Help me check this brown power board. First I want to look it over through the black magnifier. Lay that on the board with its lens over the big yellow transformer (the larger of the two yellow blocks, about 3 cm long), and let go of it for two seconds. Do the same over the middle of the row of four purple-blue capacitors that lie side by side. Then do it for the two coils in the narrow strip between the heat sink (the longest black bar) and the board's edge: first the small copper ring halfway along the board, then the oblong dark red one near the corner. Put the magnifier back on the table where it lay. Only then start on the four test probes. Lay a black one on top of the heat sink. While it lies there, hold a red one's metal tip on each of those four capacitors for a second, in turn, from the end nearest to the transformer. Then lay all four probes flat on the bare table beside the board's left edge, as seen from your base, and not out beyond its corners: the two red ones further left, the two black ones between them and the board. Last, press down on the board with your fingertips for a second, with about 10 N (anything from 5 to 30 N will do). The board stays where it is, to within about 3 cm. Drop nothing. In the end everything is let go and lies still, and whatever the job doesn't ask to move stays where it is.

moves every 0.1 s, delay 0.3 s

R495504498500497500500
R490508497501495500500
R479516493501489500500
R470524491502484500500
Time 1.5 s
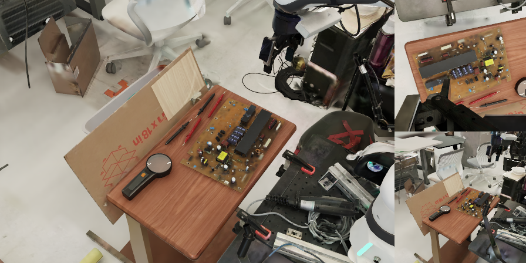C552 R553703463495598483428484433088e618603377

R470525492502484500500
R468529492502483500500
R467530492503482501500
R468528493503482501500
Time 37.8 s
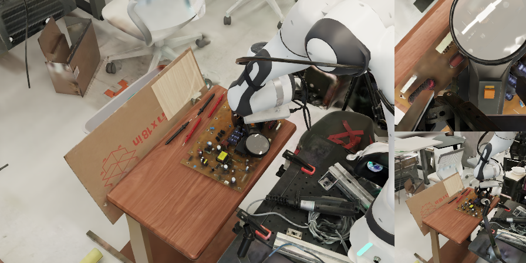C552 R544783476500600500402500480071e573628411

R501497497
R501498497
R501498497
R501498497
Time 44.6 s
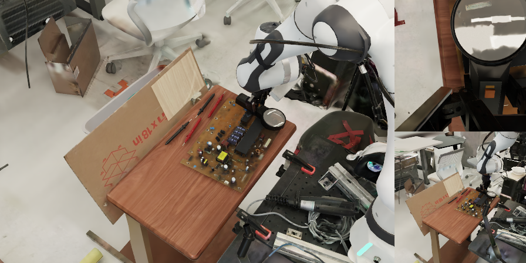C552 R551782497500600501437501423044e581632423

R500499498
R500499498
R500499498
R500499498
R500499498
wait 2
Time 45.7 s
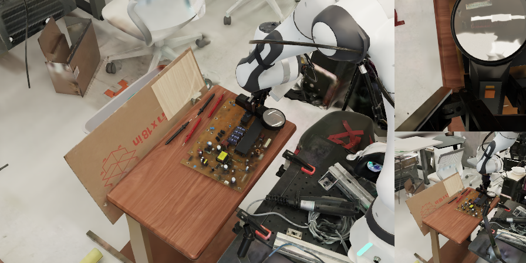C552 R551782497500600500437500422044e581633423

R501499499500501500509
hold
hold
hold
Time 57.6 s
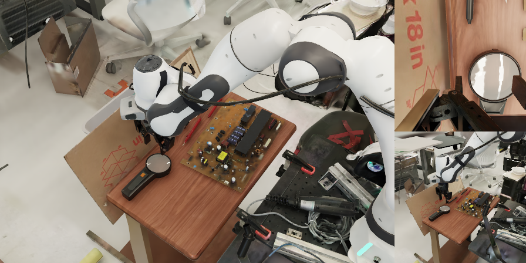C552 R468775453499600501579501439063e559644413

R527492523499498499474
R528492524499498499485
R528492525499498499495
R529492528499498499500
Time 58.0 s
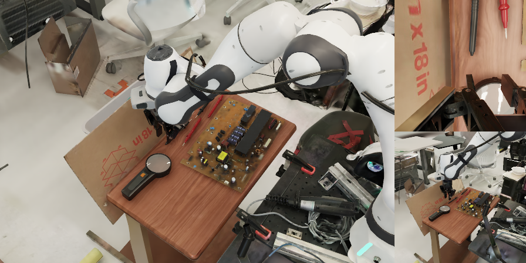C552 R475775463499600501581501441034e562643417

R525492522
R525492524499498499500
R525492526499497499500
R526492531499497499500
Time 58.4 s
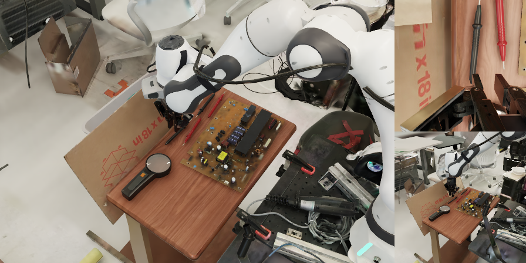C552 R482775473499600501582501443023e566643421

R521492525
R521492528
R521493529498498498500
R523494533498497498500
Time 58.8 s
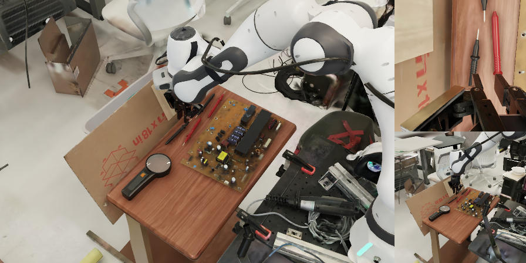C552 R489775483499600501584502445023e569644424

R518496527498498499500
R519499529498498499500
R519501530498498499500
R519501532498498499500
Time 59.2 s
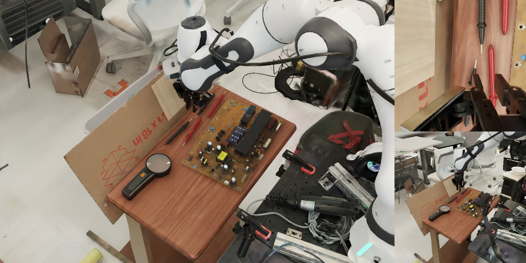C552 R496773493499600501585502447023e573644427

R516501528
R513506523
R508511517498499499500
R505514512
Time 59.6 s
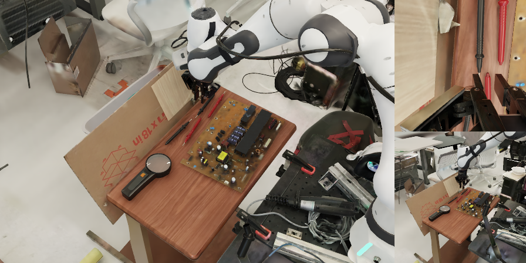C552 R503773502499600502586502449023e576646431

R503514509
R503512508
R502508507
R501507505
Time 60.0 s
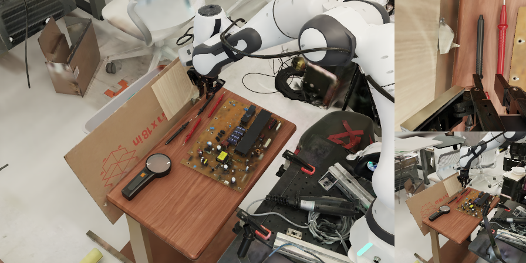C552 R506776508499600501587502450023e577649433

R500507504
R500508502
R500509502
R500506501
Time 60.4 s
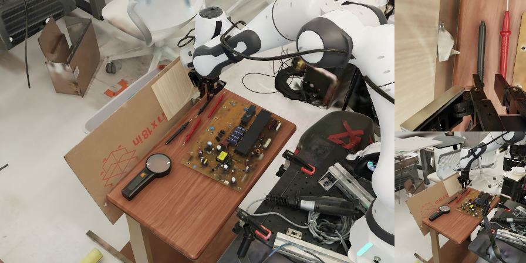C552 R507780510499600501587502451023e577652435

R500503502
R500501502
R500500503
R500499502
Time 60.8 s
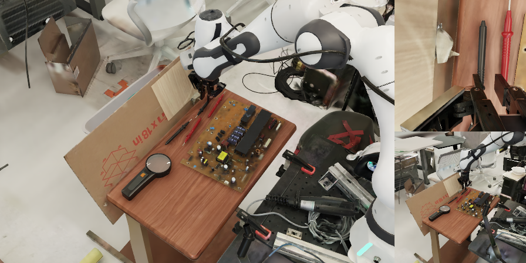C552 R507782510499600500587501451023e577653436

R500500502
hold
hold
hold
hold
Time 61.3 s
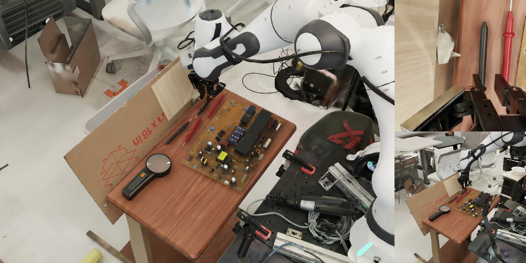C552 R507782510499600500587501450023e577654436

hold
hold
hold
hold
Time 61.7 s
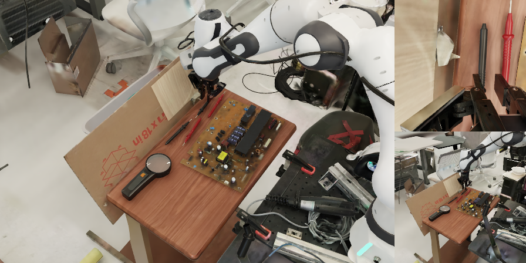C552 R507782510500600500587500450023e576654436

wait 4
R500503500
R500507499
R499512499
R499515500
R498513501
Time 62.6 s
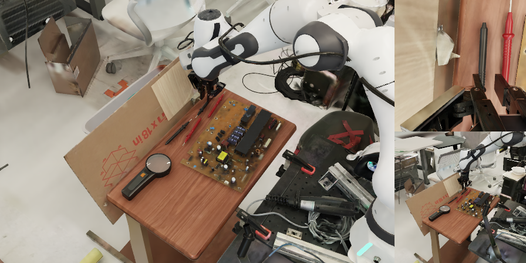C552 R507782510500600500587500450023e576655436

R497512503
R496511503501501501500
R496511504
R496509504
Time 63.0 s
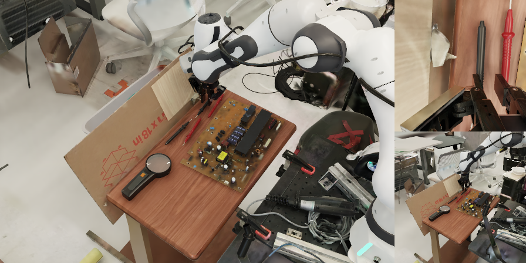C552 R508786509501600499587499450023e575656436

R496509504
R495509503
R495509503
R495507504
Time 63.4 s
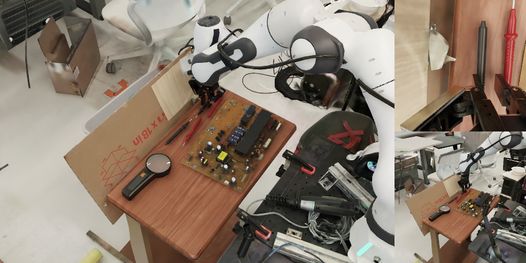C552 R508788509501600498587498450023e575658437

R496504504502502501500
R496502505502502501500
R496502504502502501500
R496502503
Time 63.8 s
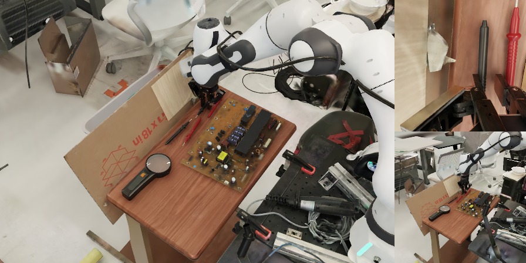C552 R508790509501600498587498450023e575660437

R497502502
R497502502
R498501502
hold
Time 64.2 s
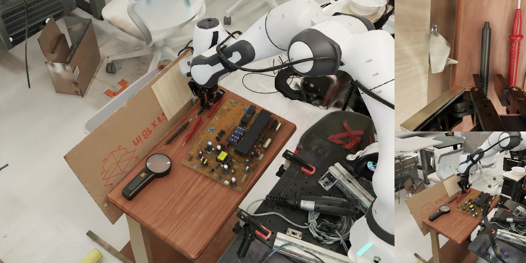C552 R507790509501600498586498450023e574660437

hold
hold
hold
hold
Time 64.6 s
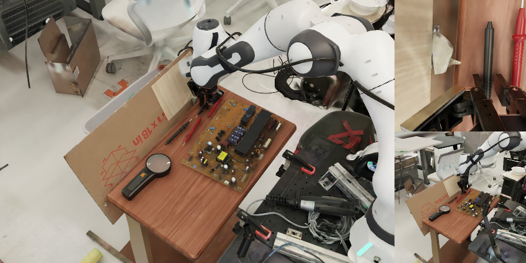C552 R507791510500600499586499449023e574661437

R501500499500499500477
R501500499500499500477
R501500499500499500480
R501500499500499500491
R501500499500499500491
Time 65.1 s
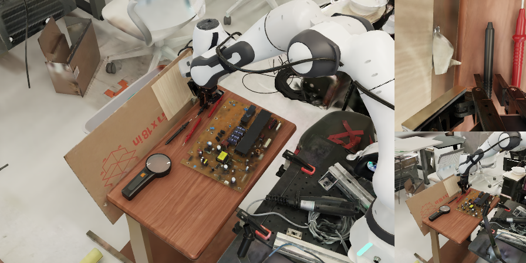C552 R507791510500600499586500448015e574661437

R501500499500499500491
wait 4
R501493499
R501486499
R501466499
R502446499
R517440486
R535442471
R548459460497500498491
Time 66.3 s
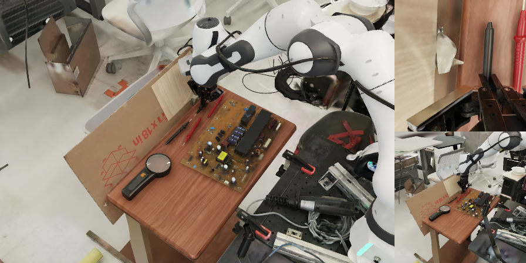C552 R506788511499600501586501449009e575659436

R554475455497500498491
R554486454
R540492463
R538492464
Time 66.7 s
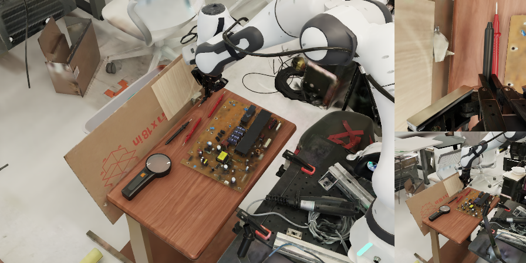C552 R511775508500600502586501449009e579647433

R538491465
R541490464
R533489471
R535489471
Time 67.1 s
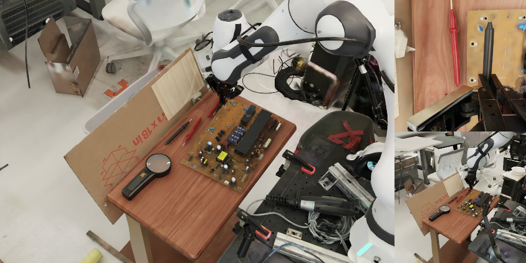C552 R523775499501600500586500449009e584637429

R536489470
R540489467
R531489473
R531490473
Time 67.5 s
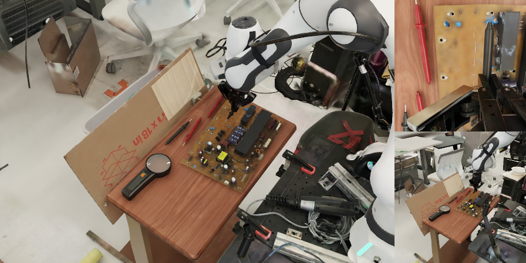C552 R532775492501600500586499449009e588631426

R530492475
R527493477
R521500483
R515504489
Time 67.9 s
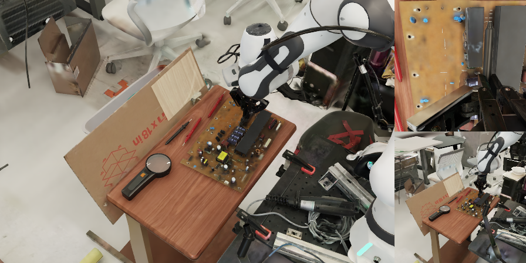C552 R542776485501600500586499449009e591626423

R509506493
R506507497
R504508500
R503506502
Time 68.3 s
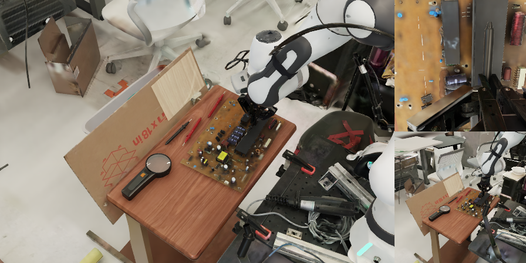C552 R547778479500600499586499449009e593625422

R502507503
R502507504
R501507504
R501507504
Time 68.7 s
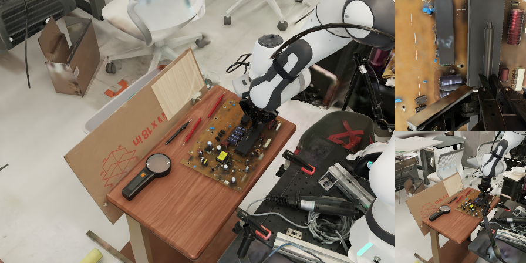C552 R548780478500600499586500449009e593625423

R500508504
R500506505
R499504505
R499501506
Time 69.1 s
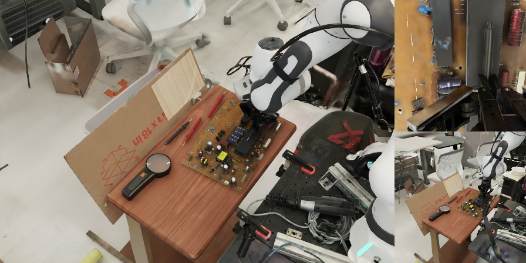C552 R548782478500600499586500449009e593626424

R499500506
R498499506
R498499506
R498499506
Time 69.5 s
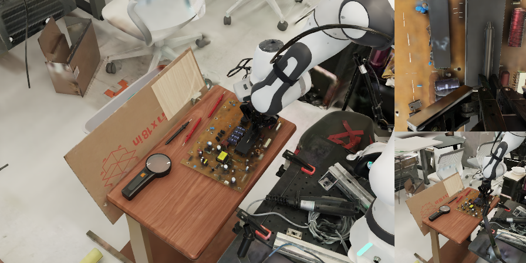C552 R549784477500600499586500450009e593627424

R499500504
R499501502
hold
hold
hold
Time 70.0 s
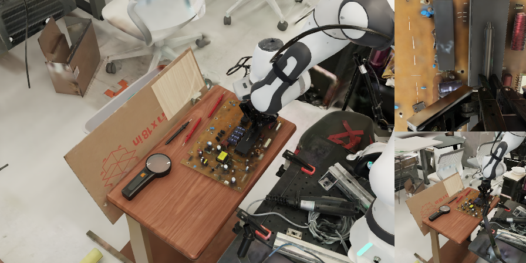C552 R548783479500600500586500450009e592627424

hold
hold
hold
hold
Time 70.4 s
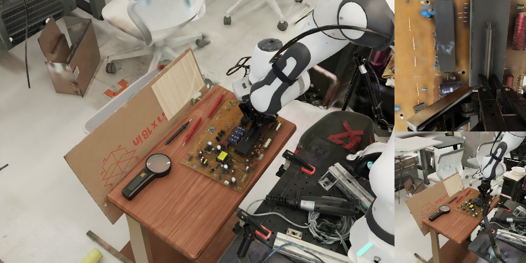C552 R548784479500600500586500449009e592628425

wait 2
R501499499500500500531
R501499499500500500531
R501499499500500500530
R501499499500500500520
R501499499500500500510
hold
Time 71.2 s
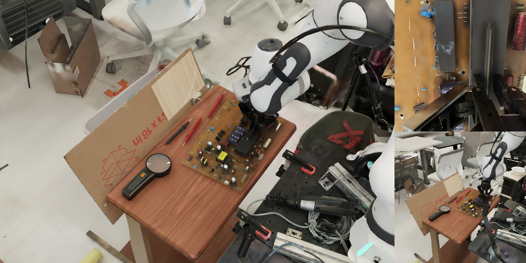C552 R548784479500600500586500449025e592628425

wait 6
R501492499
R501484499
R494470508503499498500
R486457515506499497500
R476463524509499495483
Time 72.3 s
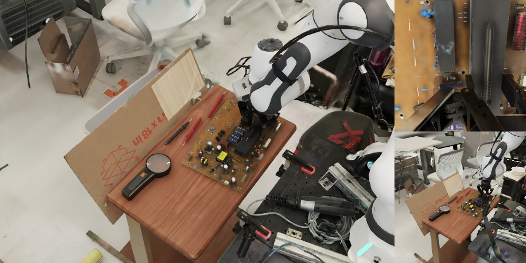C552 R548783479500600500586500449041e592627424

R469475531512499493483
R466488535513499492486
R473499528510499494500
R472505530510499494500
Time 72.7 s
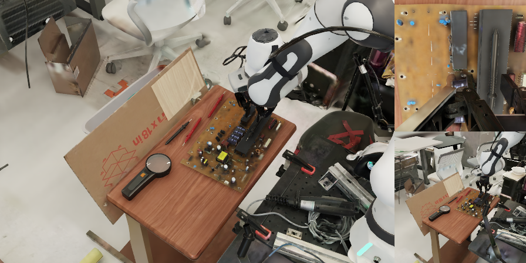C552 R545774484503600506587500450032e591624420

R471509535511499493500
R467510541513499493500
R471510534510499494500
R468510534510498494500
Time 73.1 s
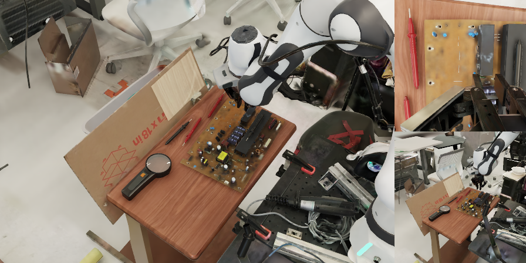C552 R537770491510598518587500451023e584625417

R468510536511498494500
R467509538512498493500
R470510533511499494500
R473515528509499495500
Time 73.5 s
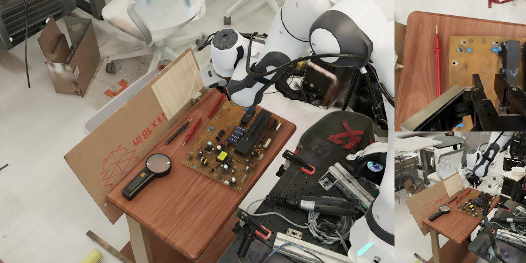C552 R529771500516594529588500453023e576631417

R478520523507499496500
R482521520506499497500
R485521517505499498500
R486519514504499498500
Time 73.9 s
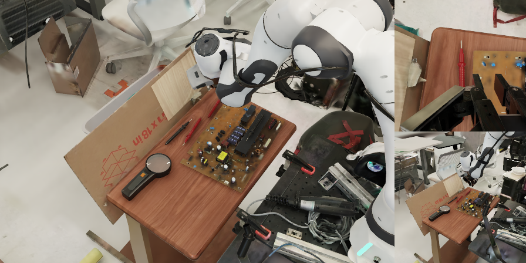C552 R523771508521590539589500453023e568637417

R487516511503499499500
R489515508
R492515506
R493516504
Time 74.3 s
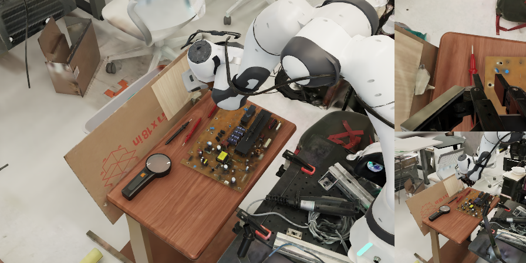C552 R520775512523587543589500454023e564642418

R494516503
R493514503
R493511502
R492509502
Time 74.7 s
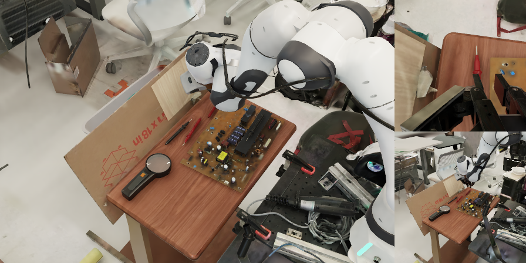C552 R519777513523587544589500454023e563645419

R493508502
R493508502
R493508502
R494508501
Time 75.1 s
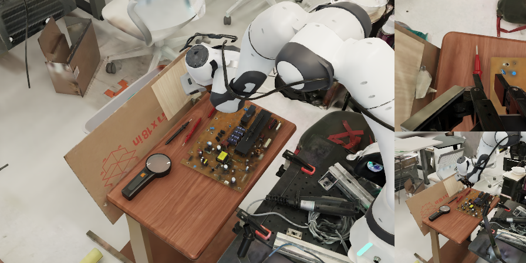C552 R519779513523587544589500454023e563646419

R495506501
R497504501
R498501501
hold
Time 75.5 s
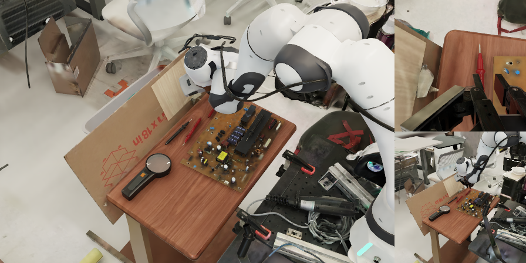C552 R518780513523587544589499454023e562647419

hold
hold
hold
hold
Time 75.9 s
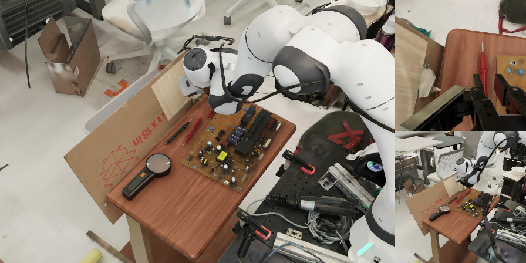C552 R517781514523586545589500454023e561648419

hold
R501504498
R501508498
R501513498
R500517498
R500514499
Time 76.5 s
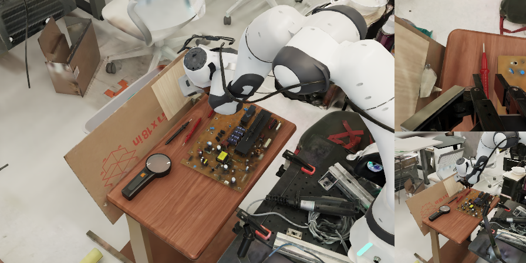C552 R517781514523587545589500455023e561648419

R499512501
R498509503
R498508504
R498508504
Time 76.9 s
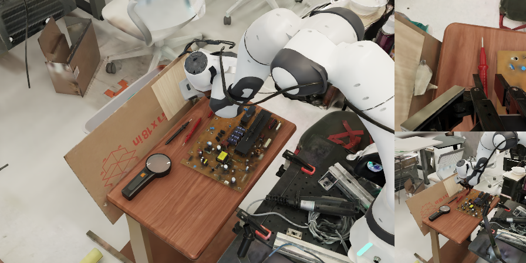C552 R518785513523587544589500454023e561650420

R498508504
R498507503
R497507504
R497507504
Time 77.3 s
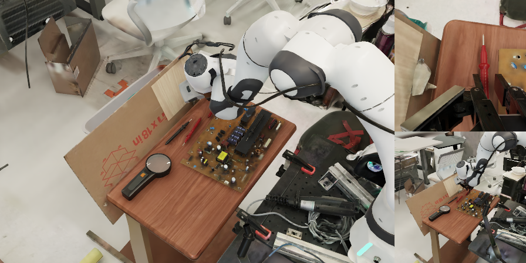C552 R518787513523587544589500454023e560651420

R497506504
R497506504
R497505503
R498504503
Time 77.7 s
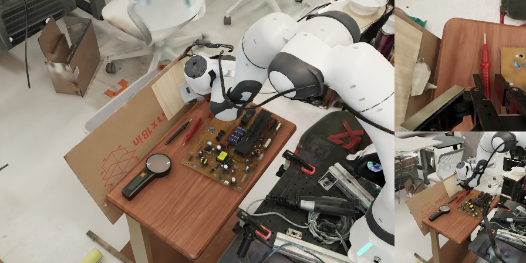C552 R517788513523587544589500454023e560653421

R498503503
R498502503
R498502503
R499502502
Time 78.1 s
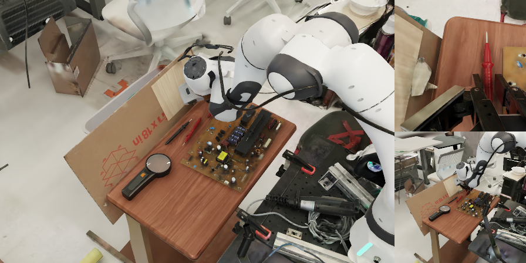C552 R517789513523587544589500454023e559654421

R499502502
R500502501
hold
hold
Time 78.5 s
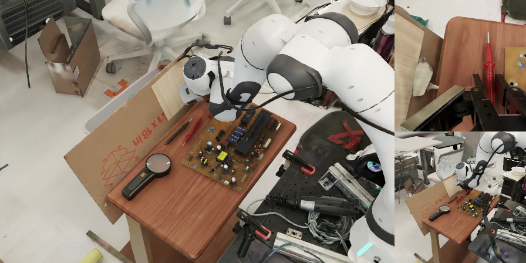C552 R517789513522587544589500454023e559654421

hold
hold
hold
R500499500500500500477
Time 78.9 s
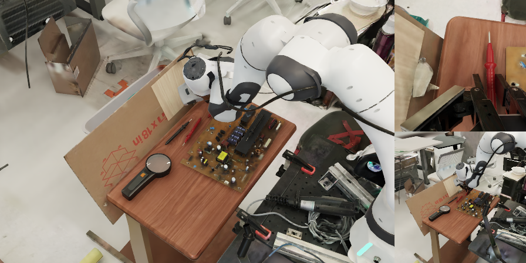C552 R517790514523587544589500454023e559655421

R500499500500500500477
R500499500500500500480
R501499500500500499491
R501499500500500499492
R501499500500500500492
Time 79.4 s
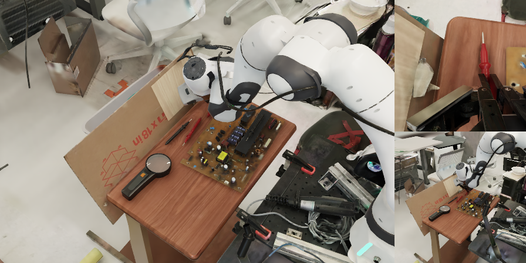C552 R517790514522587544589500454009e559655421

R501499500500500500492
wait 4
R500492499
R500484499
R500464499499501500492
R501446497
R505443489495508501492
R508447478491514502492
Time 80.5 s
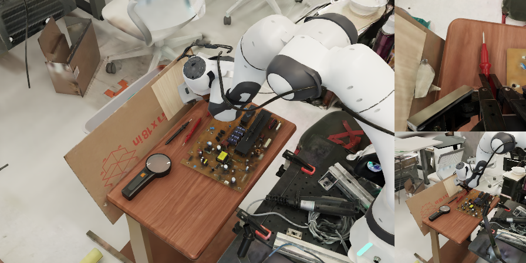C552 R516788514522587545589501455009e559654421

R510463468488519504492
R510476464486521505492
R510487462486523507492
R509492463486524508492
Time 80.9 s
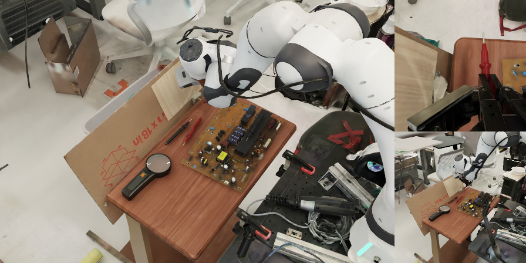C552 R515774516524587543584503446009e563646419

R508493464487525509492
R507492464488525510492
R506490463488525511492
R506489462489525511492
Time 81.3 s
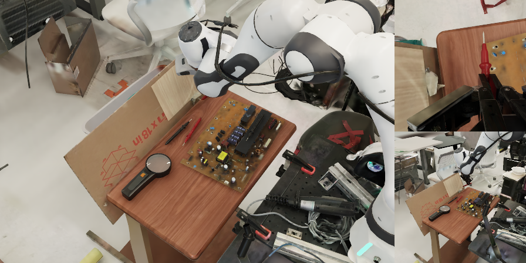C552 R516769509525593528570503428009e566641419

R506489461489525512492
R506488460489524513492
R506489459490523515492
R506488459491523517492
